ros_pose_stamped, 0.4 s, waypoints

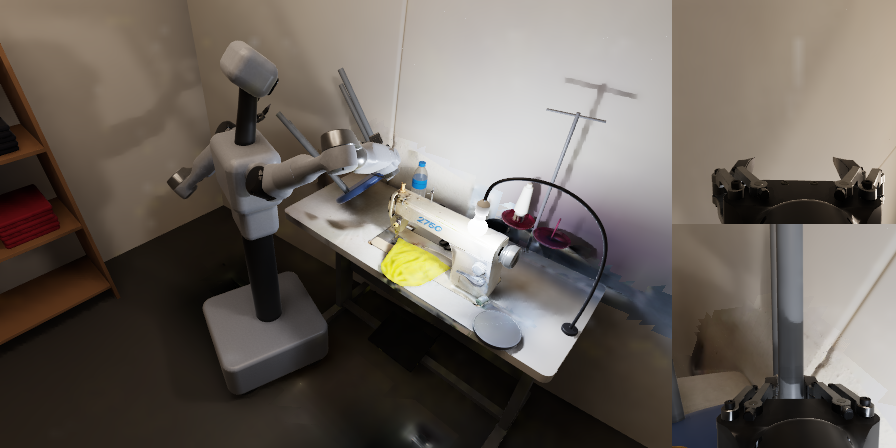R 538 -51 1045, 44 82 -36, 87 -27 42, 24. L 266 577 1098, 76 2 65, -60 -36 71, 87. Camera -320 -1334 1834, 36 71 -61, 89 -46 0
right_pose: {position: {x: 0.5379, y: -0.0509, z: 1.0454}, orientation: {x: -0.590, y: -0.578, z: -0.537, w: 0.171}}
right_gripper: {position: 0.0239}
left_pose: {position: {x: 0.2662, y: 0.5771, z: 1.0982}, orientation: {x: 0.337, y: 0.243, z: 0.754, w: 0.509}}
left_gripper: {position: 0.0873}

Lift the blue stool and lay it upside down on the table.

right_pose: {position: {x: 0.5341, y: -0.0612, z: 1.0391}, orientation: {x: -0.600, y: -0.555, z: -0.548, w: 0.181}}
right_gripper: {position: 0.0000}
left_pose: {position: {x: 0.2666, y: 0.5779, z: 1.0986}, orientation: {x: 0.337, y: 0.242, z: 0.754, w: 0.509}}
left_gripper: {position: 0.0878}
